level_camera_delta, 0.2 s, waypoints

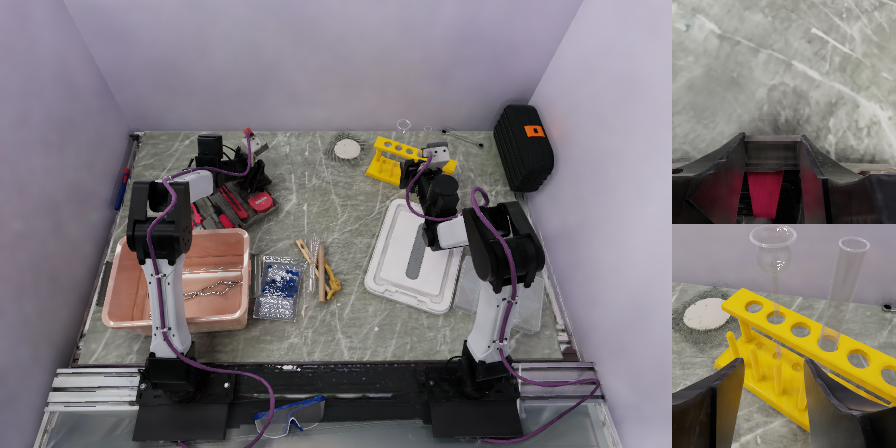R 211 829 688, -19 1 98, 98 0 19, 44. L -182 925 717, 70 47 54, 61 1 -79, 40. Camera 965, 2 86 52, 100 -2 0

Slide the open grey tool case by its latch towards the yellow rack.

R500500500500500500501 L546500453499541499460
